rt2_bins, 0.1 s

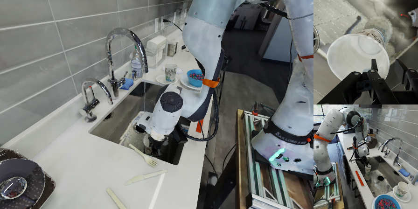R 462 146 96, 22 -14 -97, -61 75 -25, 34. Camera 302 552 685, 28 -75 -60, -92 -39 6

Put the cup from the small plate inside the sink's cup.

0 127 128 139 128 128 128 158
